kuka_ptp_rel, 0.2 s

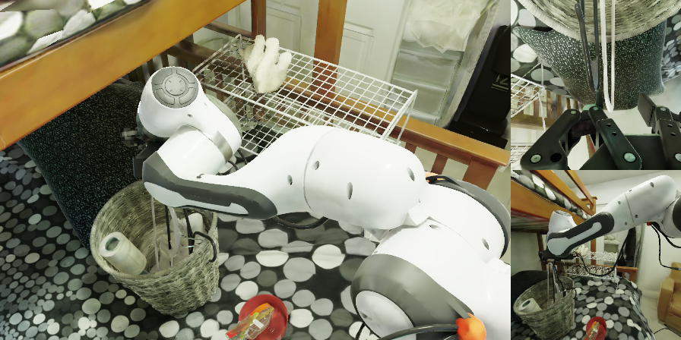R joints 32 41 2 -69 -18 147 42, 760 471 375, 59 21 -78, -11 98 18, 46. Camera 3 396 1000, 70 -15 -70, -21 -98 0

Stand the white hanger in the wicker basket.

PTP_REL {A1 -0.45, A2 -7.99, A3 0.13, A4 -9.64, A5 -0.44, A6 1.71, A7 0.56}
GRIP(44.9)
